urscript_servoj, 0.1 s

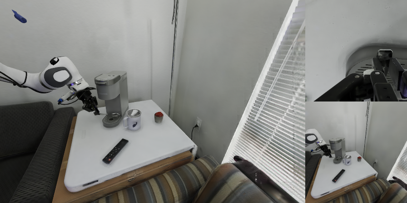R joints 63 73 -52 -77 38 133 70, 701 270 83, 23 -29 -93, 83 55 3, 17. Camera 338 -370 500, 76 48 -45, 55 -83 3
servoj([1.0931, 1.2805, -0.9054, -1.3354, 0.6608, 2.3148, 1.2227])
rq_move(206)

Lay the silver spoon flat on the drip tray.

servoj([1.0349, 1.3573, -0.8846, -1.2443, 0.6493, 2.2995, 1.2284])
rq_move(255)
